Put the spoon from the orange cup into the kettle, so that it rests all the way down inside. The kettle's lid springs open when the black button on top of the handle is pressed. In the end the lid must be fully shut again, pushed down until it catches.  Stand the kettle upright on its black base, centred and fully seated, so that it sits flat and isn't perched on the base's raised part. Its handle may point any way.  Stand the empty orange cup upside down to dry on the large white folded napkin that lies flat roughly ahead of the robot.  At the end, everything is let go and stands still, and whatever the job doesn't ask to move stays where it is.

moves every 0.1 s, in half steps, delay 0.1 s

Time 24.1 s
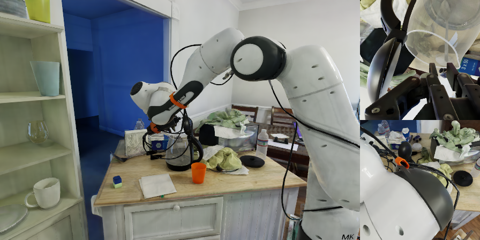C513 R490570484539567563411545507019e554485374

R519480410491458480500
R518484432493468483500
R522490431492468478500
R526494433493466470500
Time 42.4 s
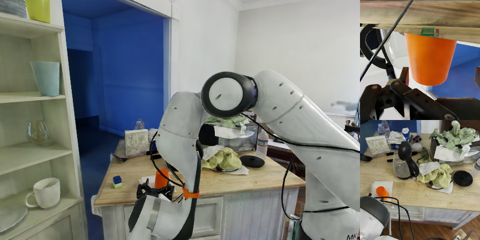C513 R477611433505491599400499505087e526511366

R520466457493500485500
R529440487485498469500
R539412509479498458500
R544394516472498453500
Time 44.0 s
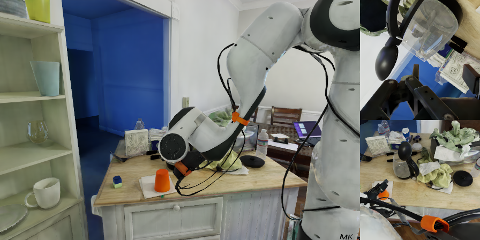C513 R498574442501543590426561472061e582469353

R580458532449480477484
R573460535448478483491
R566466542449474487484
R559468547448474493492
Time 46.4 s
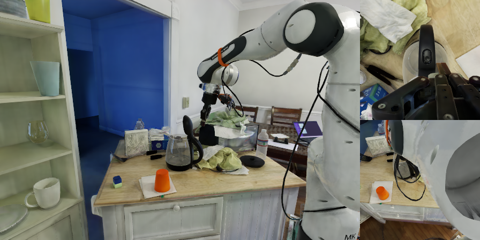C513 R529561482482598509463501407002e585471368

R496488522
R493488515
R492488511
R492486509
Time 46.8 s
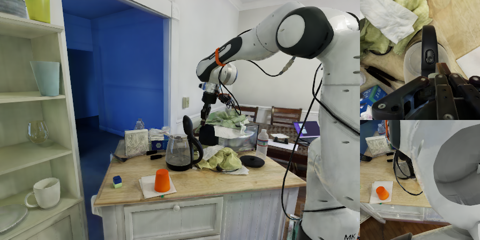C513 R529561484483598508464501407002e583472369

R494488509
R497492506
R498496502
hold
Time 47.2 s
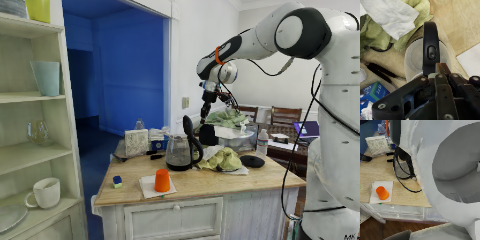C513 R529559485481598508464500407002e582472370

R496502497
hold
hold
hold
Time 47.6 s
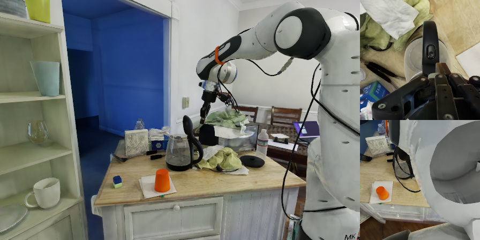C513 R528559485481598508465500406002e582472370

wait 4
R483494505497500495498
R465486512496500489498
R439480524493500483498
R419478535492502476498
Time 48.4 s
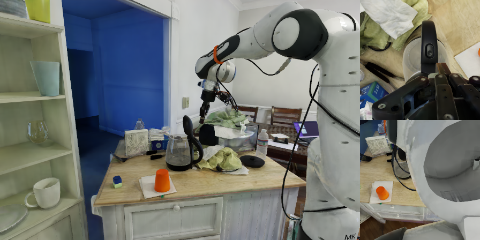C513 R526558485482598506465499406002e580473371

R425486536494502477498
R422504543494504475498
R423520548494504475498
R440522544494506479498
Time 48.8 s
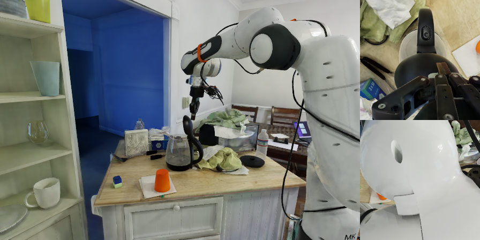C513 R515555487492600502467499406002e568478376

R439536548496506485498
R437546548498506489498
R448544542499506494498
R453552539499506496498
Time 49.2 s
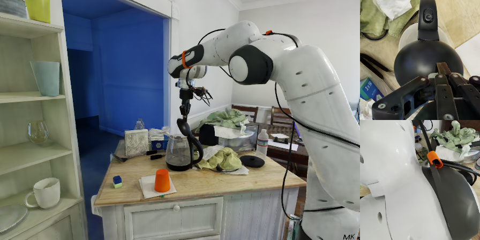C513 R503560492499600501467500405002e556487383

R453556537498506498498
R460556532498506500498
R467554529498506500498
R478546525500506500498
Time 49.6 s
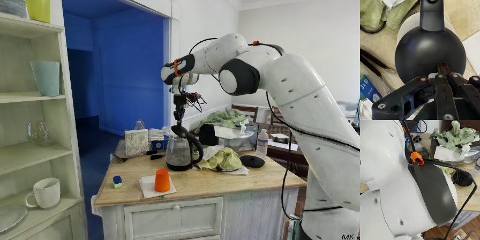C513 R498567494500600500468500405002e551493387

R484538524500508500498
R490530521502508502498
R493524519502508502498
R495520517501506504498
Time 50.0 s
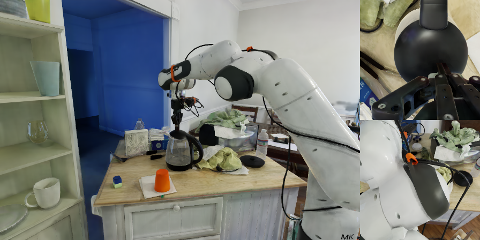C513 R495573495502600499467500406002e549497389

R497520518501506504498
R497520518501506504498
R497520516501506504498
R497518516501506504498
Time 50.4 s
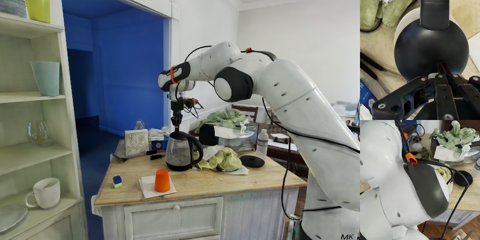C513 R495575496502600499467499406002e549498390

R500514514504506503498
R504488513504506503498
R509464510502506502498
R535458498502506502518
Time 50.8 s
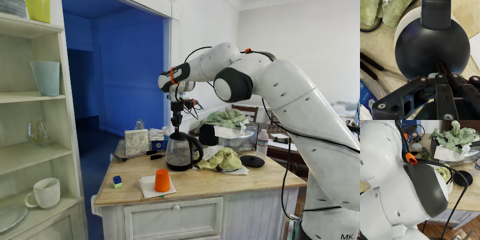C513 R495575496501600499467500406002e549497390

R564458485502506502518
R590464471500506502536
R604470459498504502527
R601504456500502502529
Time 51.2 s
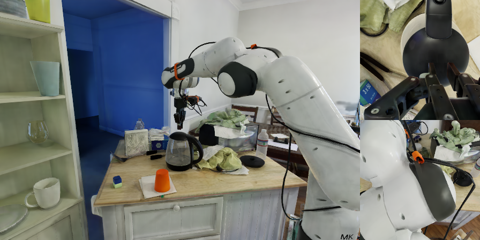C513 R503569496501600500465500406030e553493388

R593534453500500502520
R570544457502498502511
R551564462502498500506
R536574468
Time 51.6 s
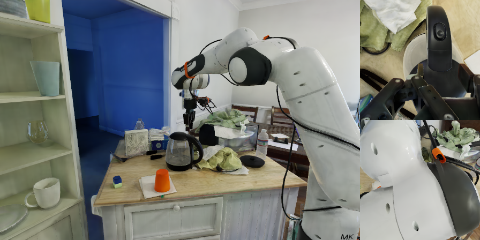C513 R514574493500600499463499407050e558487384

R522582475
R511584482
R502572488
R495560495
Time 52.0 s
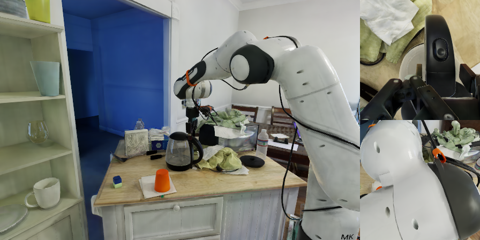C513 R516585490501600499464499407054e558486383

R494544501
R495534505
R497522506e495506503
R499514506e498502502
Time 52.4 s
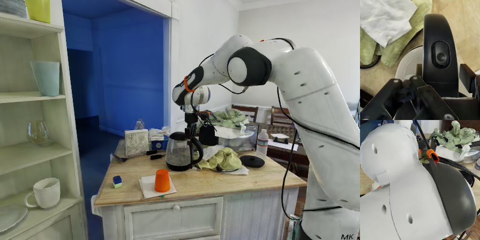C513 R515590490502600499464500407054e557487384

R501508504501500504460
R503506507504498503460
R503506505504498503460
R500506502502498502460
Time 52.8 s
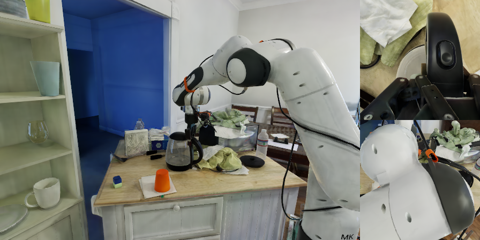C513 R515591490501600499464499407040e557488384

R500508500502500502460
R500508500502500502460
R500508500502500502460
R500508500
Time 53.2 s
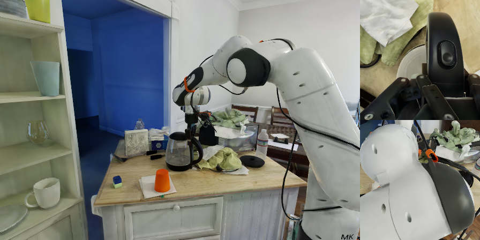C513 R515591490501600499465499406040e557488384

R500508500
R500508498
R502508498
R502486498
R502462498502500502490
R511428494503500505490
R522394490503500505490
